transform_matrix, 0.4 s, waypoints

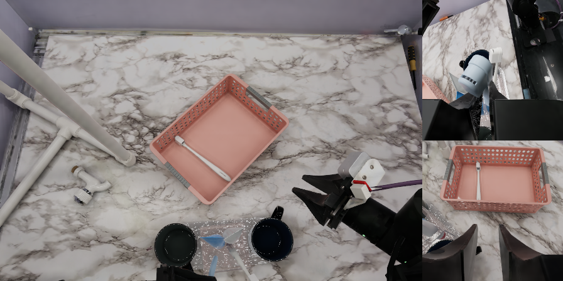R 260 -166 224, 62 73 -29, 76 -65 0, 26. L 85 3 214, 4 -99 -17, -93 3 -36, 8. Camera 148 0 756, 34 1 -94, 2 -100 0
right matrix: 0.191 0.759 0.623 0.260 0.218 -0.652 0.727 -0.166 0.957 -0.002 -0.290 0.224; gripper: 0.026
left matrix: -0.358 -0.933 0.036 0.085 -0.168 0.027 -0.985 0.003 0.918 -0.359 -0.167 0.214; gripper: 0.008

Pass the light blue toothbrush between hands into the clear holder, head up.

right matrix: 0.191 0.759 0.622 0.260 0.218 -0.651 0.727 -0.166 0.957 -0.003 -0.290 0.224; gripper: 0.027
left matrix: -0.236 -0.971 -0.030 0.098 -0.136 0.064 -0.989 -0.005 0.962 -0.229 -0.147 0.180; gripper: 0.000
